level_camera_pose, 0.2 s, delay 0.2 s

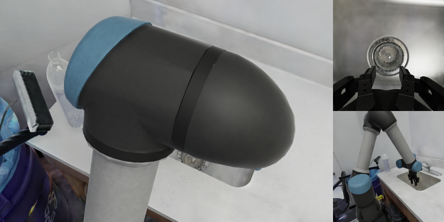R 98 870 478, -1 100 -1, 91 0 -41, 43. Camera 818, 1 82 57, 100 -1 0
R524717370499600499591500459043

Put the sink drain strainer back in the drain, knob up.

R523684367500600499591500459085
